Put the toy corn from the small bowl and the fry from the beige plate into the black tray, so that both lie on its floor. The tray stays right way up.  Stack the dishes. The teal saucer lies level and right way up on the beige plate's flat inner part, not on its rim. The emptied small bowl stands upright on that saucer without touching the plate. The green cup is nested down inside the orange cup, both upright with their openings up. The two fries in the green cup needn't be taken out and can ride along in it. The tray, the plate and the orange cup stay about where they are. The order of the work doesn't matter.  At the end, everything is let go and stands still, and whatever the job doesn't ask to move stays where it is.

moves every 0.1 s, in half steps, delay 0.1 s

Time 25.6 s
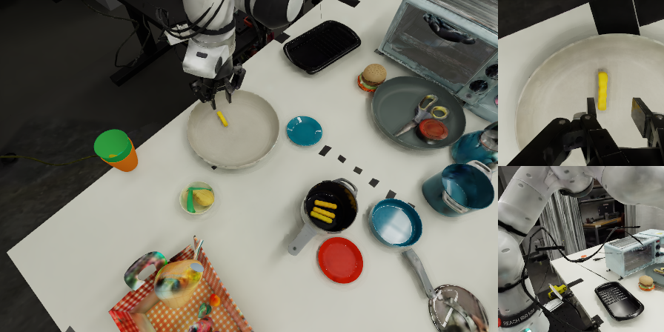C563 R483647369499600501589500546040e532516455

R497514495
R494510493
R492508494
R492504494
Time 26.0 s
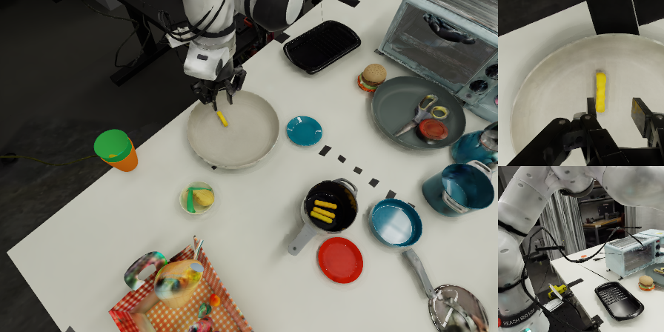C563 R483648370500600501589499546040e532516455

R492504494
R492502494
R492502494
R492502494
R495502495
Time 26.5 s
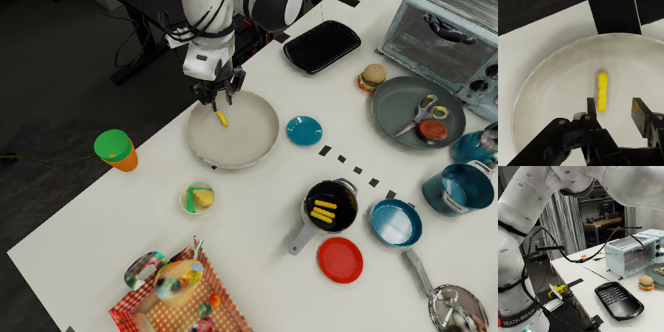C563 R483649369500600500589500546040e532516454

R497502497
hold
R501500496
R501500498
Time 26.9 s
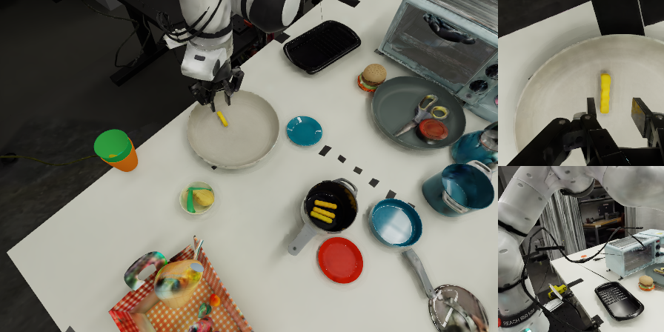C563 R482649369501600500588500547040e531517454

R501500498
R501498498
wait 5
R501514498
R501528494
R501544494
R499550494
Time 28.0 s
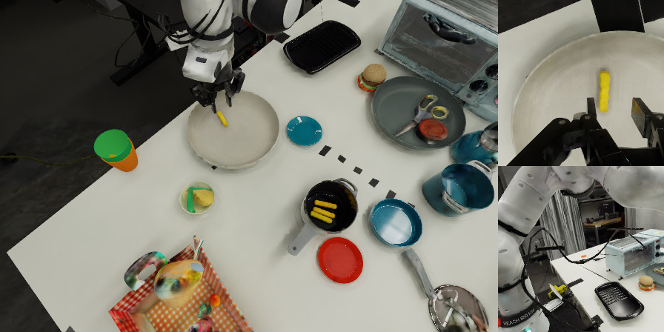C563 R483650369501600500589499546040e532518453

R495544495
R495536495
R496528493
R498522492
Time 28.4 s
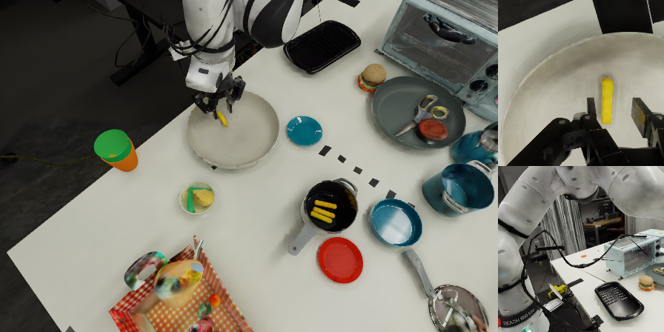C563 R483657369500600500589500546040e532522450

R499518494
R499518494
R499514496
R499512496
